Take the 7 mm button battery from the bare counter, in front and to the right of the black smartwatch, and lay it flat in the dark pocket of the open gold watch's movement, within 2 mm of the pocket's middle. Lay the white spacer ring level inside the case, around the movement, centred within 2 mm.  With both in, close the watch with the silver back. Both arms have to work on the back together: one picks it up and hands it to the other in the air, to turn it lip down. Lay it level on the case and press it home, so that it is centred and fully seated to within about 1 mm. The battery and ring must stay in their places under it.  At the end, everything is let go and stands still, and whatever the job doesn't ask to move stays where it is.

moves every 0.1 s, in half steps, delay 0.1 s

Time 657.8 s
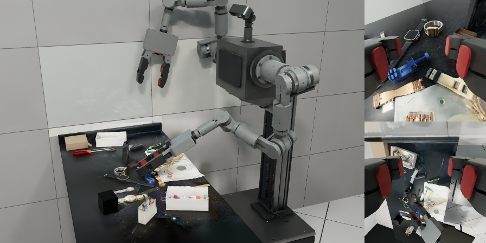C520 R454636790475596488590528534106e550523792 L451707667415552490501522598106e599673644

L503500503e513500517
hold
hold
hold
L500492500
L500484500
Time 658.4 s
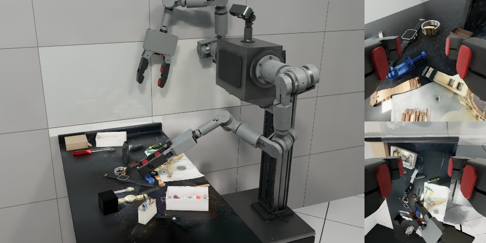C520 R454636790475596488590528534106e550523792 L451707669415552490502522598106e601673647

L499474504501498503500
L499462508502498505500
L501472528508494520500
L498484546511488534500
L499496557512486538500
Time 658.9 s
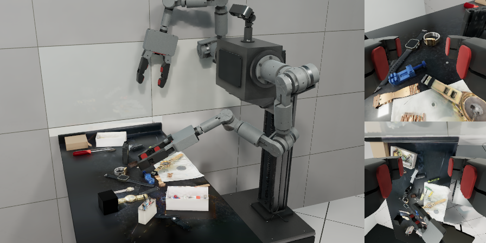C520 R454636790475596488590528534106e550523792 L451700671411543488495517598106e603673649

L499500561513486541500
L500500549509490533500e489492530
L499504533505492523500e482490534
L498508516502496511500
L498506506
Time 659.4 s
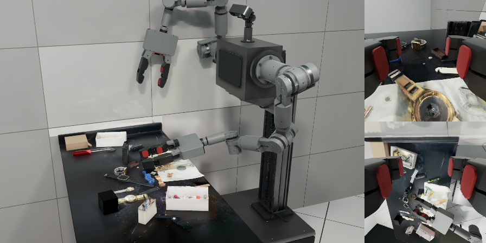C520 R454636790475596488590528534106e550523792 L452704685404520482483506598106e604671655

L498504499
hold
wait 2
L500512500500500500460
L500524500500500500460
L499532496500500500460
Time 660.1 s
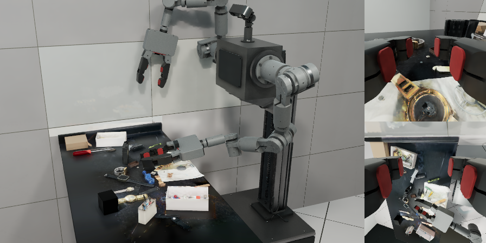C520 R454636790475596488590528534106e550523792 L451706685403519482483505598057e602671655

L499536491500500500460
L498530493500500500496e497498503
L498524495500500500488e500498506
L498514499
L501506503
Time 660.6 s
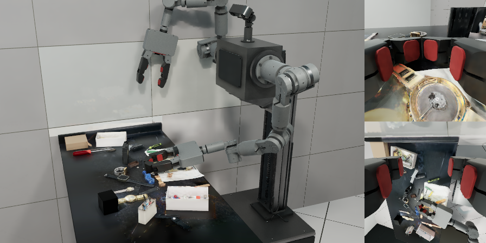C520 R454636790475596488590528534106e550523792 L451712683403518482482505598001e600671655

hold
hold
L500490500
L500480500
L500478500
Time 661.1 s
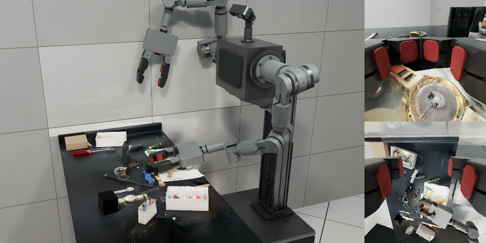C520 R454636790475596488590528534106e550523792 L451711683403518482482505598001e601671655

L500474500
L502472501
L502472501
L500486500
hold
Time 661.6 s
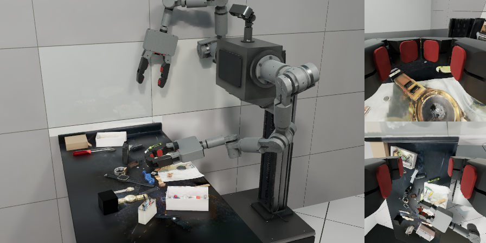C520 R454636790475596488590528534106e550523792 L451705682404518481482505598001e604671655

hold
hold
L499500502500502500528
L497502501501502498528
L497506501501504496526
L497506501503508497495
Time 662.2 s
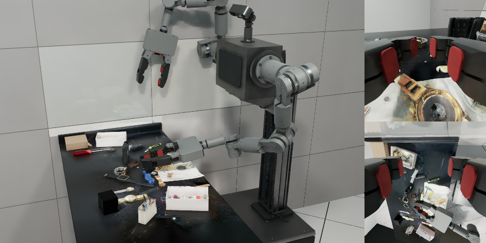C520 R454636790475596488590528534106e550523792 L451705683403519483483506598035e605671655

L495512502501508498500
L497518501501506498500
L497514501
L497514501501504498511
L498508499501502498514
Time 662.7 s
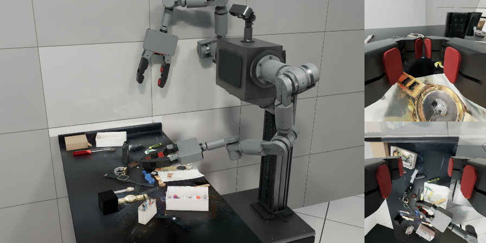C520 R454636790475596488590528534106e550523792 L450709684403521488489504599025e606672651

L500504500e506498506
hold
hold
L499500502500502500508
L499500502500502500518
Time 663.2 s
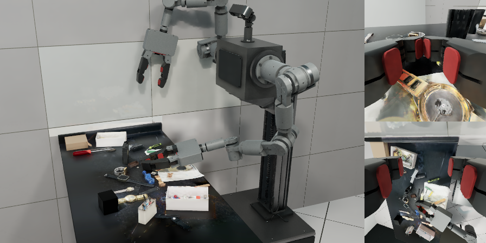C520 R454636790475596488590528534106e550523792 L450710683403522488489504599021e606672651

L500500500500500500507
hold
hold
L500500500500500500508
L500500500500500500516
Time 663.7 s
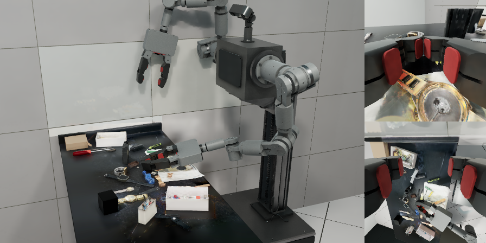C520 R454636790475596488590528534106e550523792 L450710684403522489489504599021e607672651

L500500500500500500509
hold
hold
L500500500500500500506
L500500500500500500510
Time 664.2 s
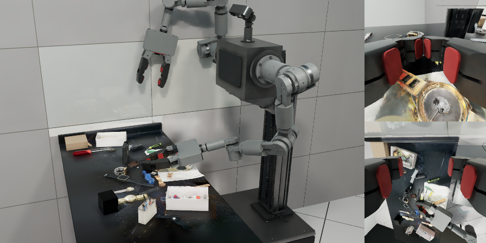C520 R454636790475596488590528534106e550523792 L450710684403522489489504599021e607672651

L500500500500500500510
hold
hold
L500500500500500500507
L500500500500500500515
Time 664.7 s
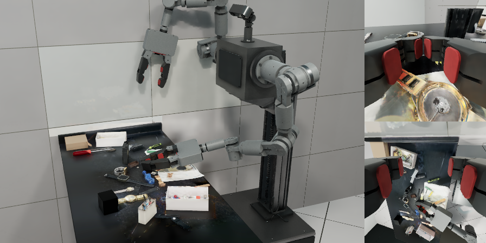C520 R454636790475596488590528534106e550523792 L450710684403522489489504599024e607672651

hold
hold
hold
L500500500500500500510
L500500500500500500515
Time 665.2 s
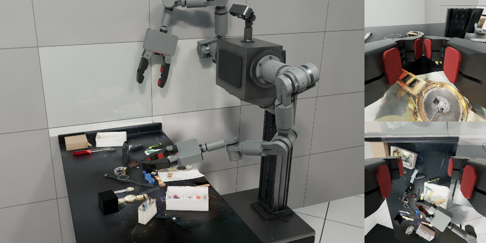C520 R454636790475596488590528534106e550523792 L450710684403522489489504599024e607672651

hold
hold
hold
L500500500500500500510
L500500500500500500516
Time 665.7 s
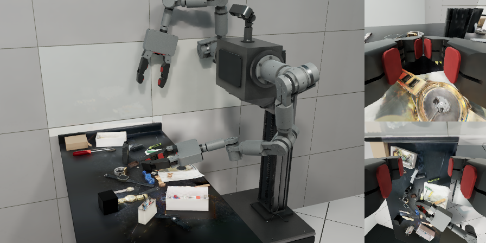C520 R454636790475596488590528534106e550523792 L450710684403522489489504599022e607672651

L500500500500500500507
hold
hold
L500500500500500500509
L500500500500500500517
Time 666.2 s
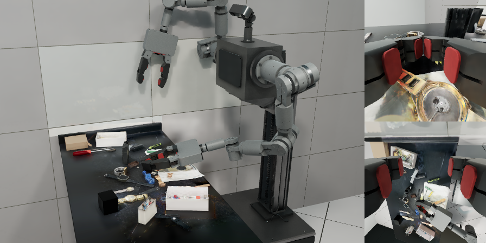C520 R454636790475596488590528534106e550523792 L450710684403522489489504599023e607672651

hold
hold
L500500500500500500505
L500500500500500500510
L500500500500500500517
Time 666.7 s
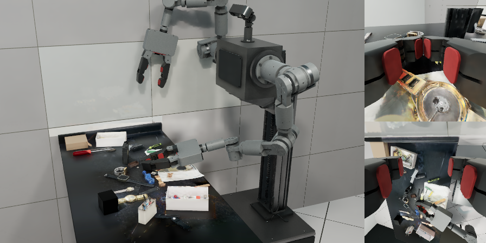C520 R454636790475596488590528534106e550523792 L450710684403522489489504599022e607672651

L500500500500500500506
hold
hold
L498500499500500500507
L500500500500500500511
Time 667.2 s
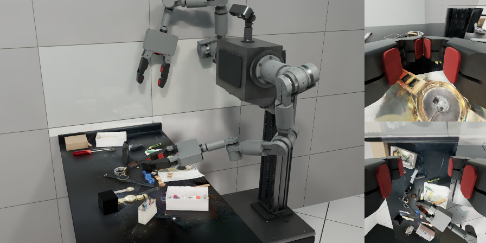C520 R454636790475596488590528534106e550523792 L450710684403522489489504599021e607672651

L500500500500500500508
hold
hold
L500500500500500500507
L500500500500500500516
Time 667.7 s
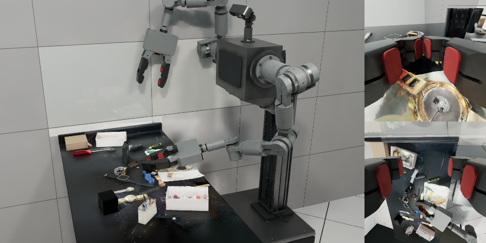C520 R454636790475596488590528534106e550523792 L450710684403522489489504599023e607672651

hold
hold
hold
L500500500500500500511
L500500500500500500515
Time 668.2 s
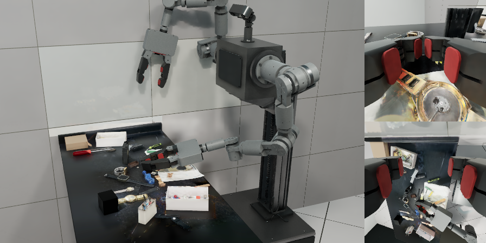C520 R454636790475596488590528534106e550523792 L450710684403522489489504599025e607672651

hold
hold
hold
L500500500500500500512
L500500500500500500508
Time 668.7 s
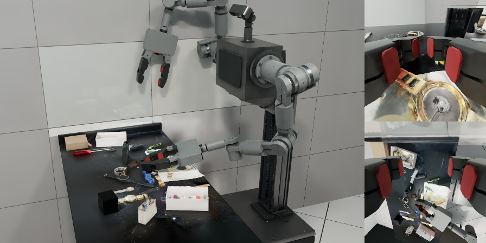C520 R454636790475596488590528534106e550523792 L450710684403522489489504599030e607672651

hold
hold
L500500500500500500507
L500500500500500500518
L500500500500500500507
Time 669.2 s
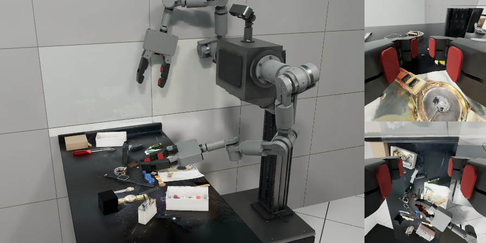C520 R454636790475596488590528534106e550523792 L450710684403522489489504599034e607672651

hold
hold
L500500500500500500508
L500500500500500500517
L500500500500500500507
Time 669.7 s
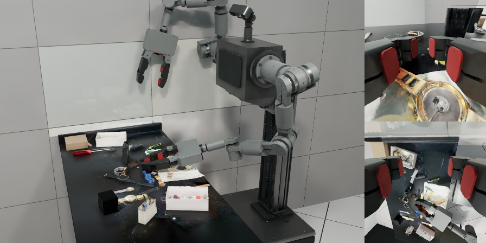C520 R454636790475596488590528534106e550523792 L450710684403522489489504599034e607672651

hold
hold
L500500500500500500507
L500500500500500500518
L500500500500500500508
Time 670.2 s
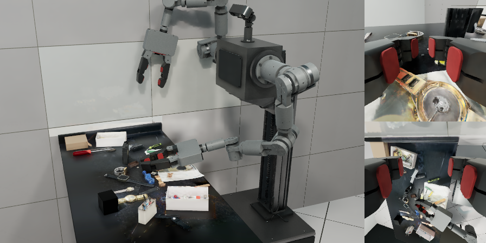C520 R454636790475596488590528534106e550523792 L450710684403522489489504599033e607672651

hold
hold
L500500500500500500508
L500500500500500500515
L500500500500500500507
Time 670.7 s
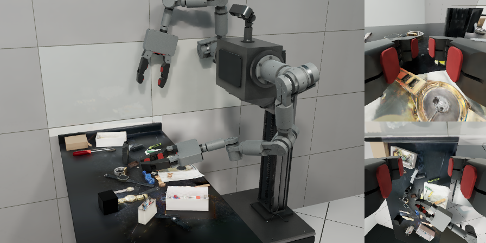C520 R454636790475596488590528534106e550523792 L450710684403522489489504599033e607672651

hold
hold
L500500500500500500506
L500500500500500500512
L500500500500500500510
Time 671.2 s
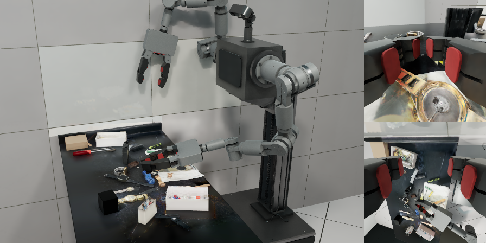C520 R454636790475596488590528534106e550523792 L450710684403522489489504599029e607672651

hold
hold
L500500500500500500507
L500500500500500500511
L500500500500500500510
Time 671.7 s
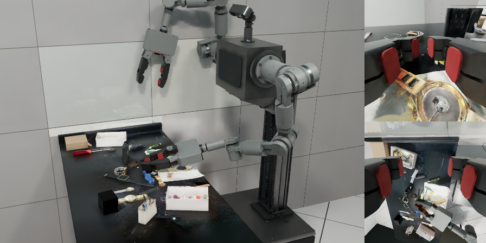C520 R454636790475596488590528534106e550523792 L450710684403522489489504599032e607672651

hold
hold
L500500500500500500505
L500500500500500500512
L500500500500500500508
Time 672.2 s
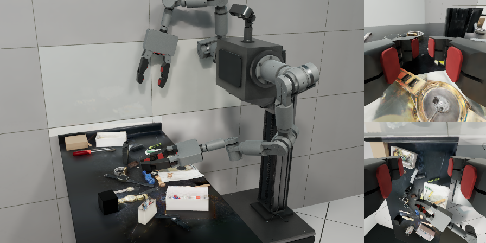C520 R454636790475596488590528534106e550523792 L450710684403522489489504599033e607672651

hold
hold
hold
L500500500500500500512
L500500500499500502512
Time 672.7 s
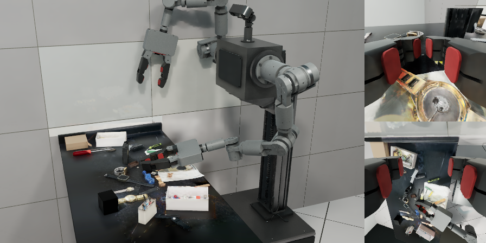C520 R454636790475596488590528534106e550523792 L450711684403522489489504599028e607672651

hold
hold
hold
L500500500500500500512
L500500500500500500517
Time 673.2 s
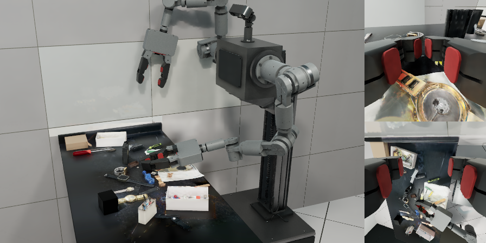C520 R454636790475596488590528534106e550523792 L450710684403522489489504599025e606672651

hold
hold
hold
L500498500500500500512
L500500500500500500526
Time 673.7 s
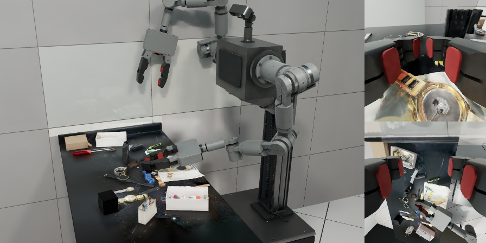C520 R454636790475596488590528534106e550523792 L450710684403522489489504599029e606672651

L500500500500500500514
L499502497
L499506497500500500511
L498508499500500500505
L500508500
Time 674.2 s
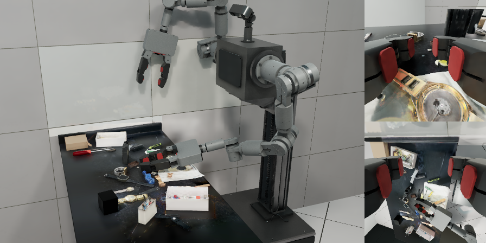C520 R454636790475596488590528534106e550523792 L450711684403522489489504599048e606672650

L500506500
L500506500500500500508
L500504500500500500460
L500500500500500500460
L500500500500500500496
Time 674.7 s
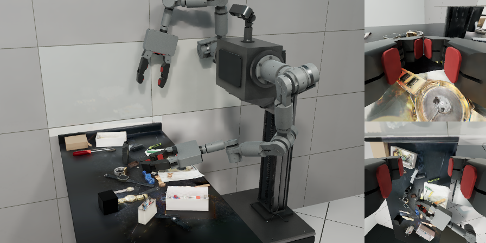C520 R454636790475596488590528534106e550523792 L450712684403521489490504599005e605672650

hold
L500498500
hold
L500492500
L500484500
L500478500
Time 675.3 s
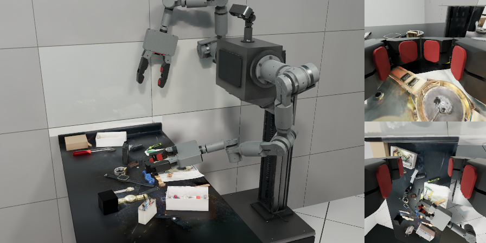C520 R454636790475596488590528534106e550523792 L450711683403521489489505599001e606672650

L500476500
L500474500
L500472500
L502484501
L502498501
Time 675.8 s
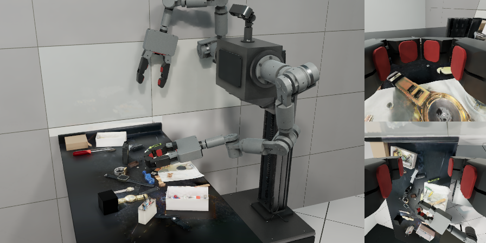C520 R454636790475596488590528534106e550523792 L450704682403521488489505599001e608672652

hold
hold
L498502499499498496500
L498504499501498492500
L498510499500498481500
L497516497501496473500
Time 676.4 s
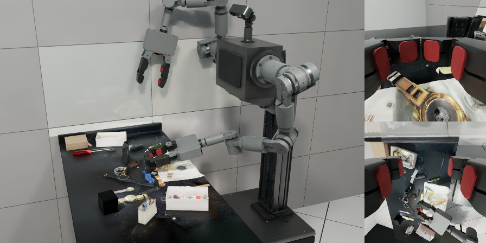C520 R454636790475596488590528534106e550523792 L450705683404527487488506599001e608672654

L496520499503494469500
L497522497501492467500e411494498
L497522497501494473500
L496518499500496481500
L498514499501498490500
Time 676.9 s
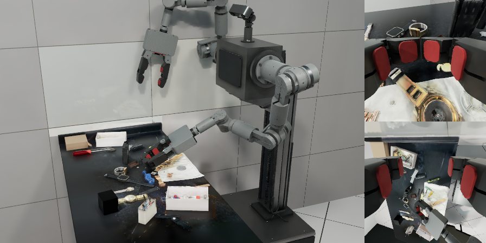C520 R454636790475596488590528534106e550523792 L448710682415550483485509598001e596669660

L500510500
L500506500
hold
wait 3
L500504500
hold
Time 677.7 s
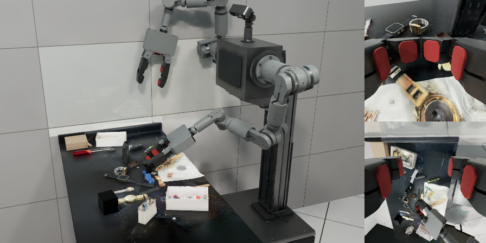C520 R454636790475596488590528534106e550523792 L448711681417552482484508598001e592668658

L500502500
L500504500
L500504500
L500504500
L500504500
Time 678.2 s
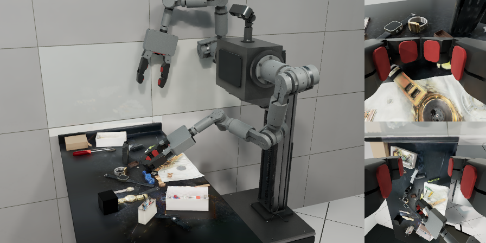C520 R454636790475596488590528534106e550523792 L448712682417553483485508598001e592668658

hold
L500504500e508500507
L500504500e510500508
hold
L500504500
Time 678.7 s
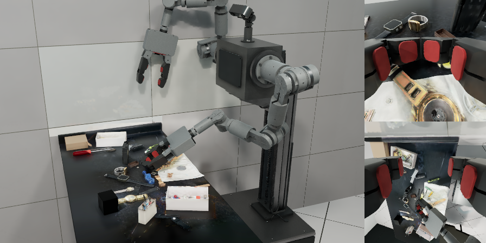C520 R454636790475596488590528534106e550523792 L448713682417553483484508598001e593668659

L500506500
hold
L501502498
L500500500
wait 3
L499500497499498502500
L496500499
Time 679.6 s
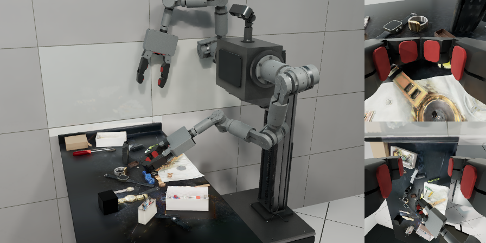C520 R454636790475596488590528534106e550523792 L448713682416552482484508598001e593668659

L494500498498498506500
L495500496497496508500
L495498496497494508500
L492498497497494508500
L491498497497494508500
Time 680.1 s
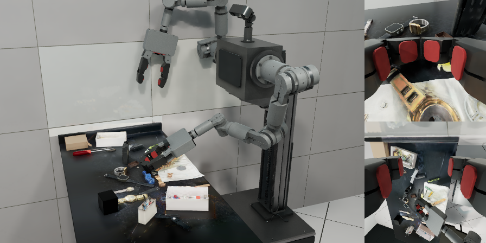C520 R454636790475596488590528534106e550523792 L446713682414547479481509598001e591668658

L491498495497494508500
L493498495497494508500
L495498496497496508500
L495498496498496506500e486496497
L494498498501496504500
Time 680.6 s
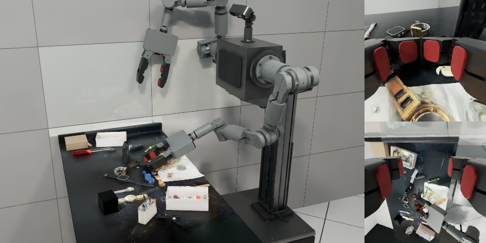C520 R454636790475596488590528534106e550523792 L445713681412541474476509597001e585667657

L496500499
hold
hold
hold
L500494500
L500488500
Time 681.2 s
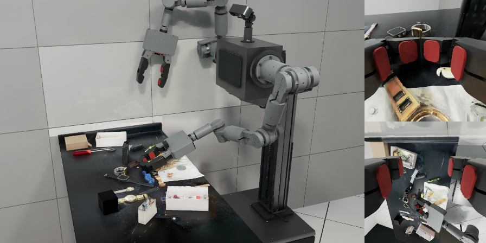C520 R454636790475596488590528534106e550523792 L444713681412540474475508596001e585667656

L503480503500506506500
L507472509500512513500
L512474513499522521500e562532439
L515474516501528528500e563532412
L514482514500524523500
